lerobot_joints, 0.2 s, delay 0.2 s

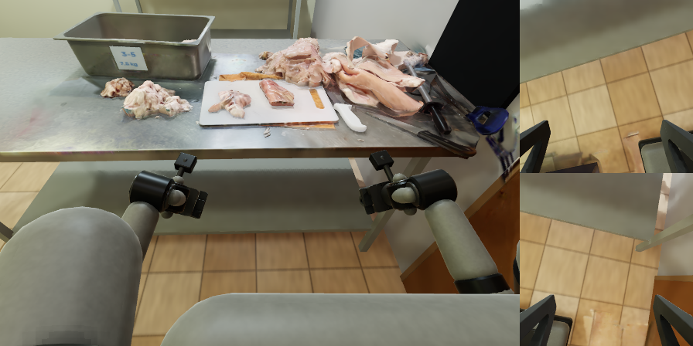R joints 13 30 3 -130 8 73 -11, 500 -270 -53, 56 0 -83, 22 -96 15, 80. L joints 14 30 1 -132 9 75 -8, 487 255 -58, 54 0 -84, -22 -96 -15, 89. Torso joints 706. Base. Camera 63 59 502, 69 -1 -73, 0 -100 2
{"right_j1.pos": 12.7, "right_j2.pos": 30.4, "right_j3.pos": 3.0, "right_j4.pos": -130.3, "right_j5.pos": 8.0, "right_j6.pos": 73.2, "right_j7.pos": -11.2, "right_grip.pos": 88, "left_j1.pos": 14.1, "left_j2.pos": 30.0, "left_j3.pos": 1.3, "left_j4.pos": -132.5, "left_j5.pos": 8.8, "left_j6.pos": 75.1, "left_j7.pos": -8.3, "left_grip.pos": 99, "t1.pos": 706.2, "forward.pos": 0.0, "left.pos": 0.0, "turn_left.pos": 0.0}

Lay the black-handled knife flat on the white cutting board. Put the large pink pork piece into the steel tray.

{"right_j1.pos": -10.2, "right_j2.pos": 51.3, "right_j3.pos": -13.0, "right_j4.pos": -120.8, "right_j5.pos": 10.3, "right_j6.pos": 76.6, "right_j7.pos": -30.3, "right_grip.pos": 76, "left_j1.pos": -9.1, "left_j2.pos": 49.4, "left_j3.pos": -14.3, "left_j4.pos": -126.6, "left_j5.pos": 12.6, "left_j6.pos": 82.0, "left_j7.pos": -24.6, "left_grip.pos": 93, "t1.pos": 706.2, "forward.pos": 0.0, "left.pos": 0.0, "turn_left.pos": 0.0}
